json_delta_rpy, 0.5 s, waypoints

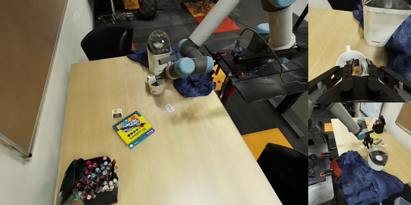R 630 31 123, 17 -65 -74, -97 -22 -4, 30. Camera 855 756 820, -15 -61 -78, -97 25 -1

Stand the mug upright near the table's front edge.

{"arm": {"position": {"x": -27.2, "y": 8.3, "z": 12.0}, "rotation": {"roll": 17.8, "pitch": 0.9, "yaw": 3.5}}}
